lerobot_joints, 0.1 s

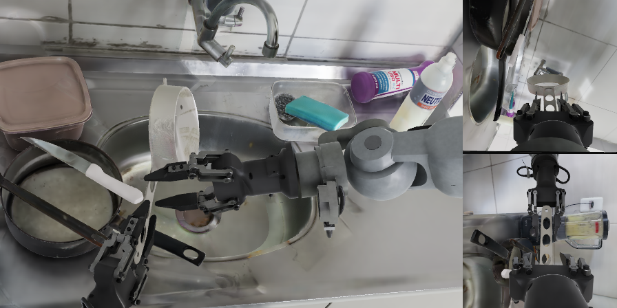R joints 35 46 -101 108 -16 17 16, 396 107 337, 7 94 -34, 9 33 94, 62. L joints 106 -69 -29 -124 -117 18 12, 358 122 335, 90 -43 6, 9 32 94, 37. Camera -2 203 976, 56 -26 -78, -15 -97 21
{"right_j1.pos": 34.9, "right_j2.pos": 45.9, "right_j3.pos": -101.4, "right_j4.pos": 107.6, "right_j5.pos": -15.6, "right_j6.pos": 16.9, "right_j7.pos": 15.9, "right_grip.pos": 69, "left_j1.pos": 105.7, "left_j2.pos": -69.5, "left_j3.pos": -29.2, "left_j4.pos": -123.9, "left_j5.pos": -116.8, "left_j6.pos": 18.4, "left_j7.pos": 11.9, "left_grip.pos": 42}

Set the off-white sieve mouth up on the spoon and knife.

{"right_j1.pos": 36.6, "right_j2.pos": 42.5, "right_j3.pos": -102.5, "right_j4.pos": 108.7, "right_j5.pos": -16.8, "right_j6.pos": 19.2, "right_j7.pos": 15.9, "right_grip.pos": 70, "left_j1.pos": 106.0, "left_j2.pos": -69.5, "left_j3.pos": -29.4, "left_j4.pos": -124.8, "left_j5.pos": -112.0, "left_j6.pos": 16.1, "left_j7.pos": 11.9, "left_grip.pos": 0}
